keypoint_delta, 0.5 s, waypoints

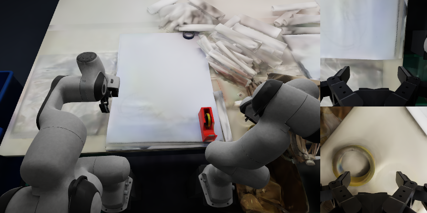R 575 1039 461, 2 100 2, -73 1 68, 82. L -269 795 470, -2 100 0, 3 0 -100, 85. Camera 1096, -1 87 50, 100 1 0

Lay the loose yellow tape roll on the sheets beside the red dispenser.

R498529494491501501496499494
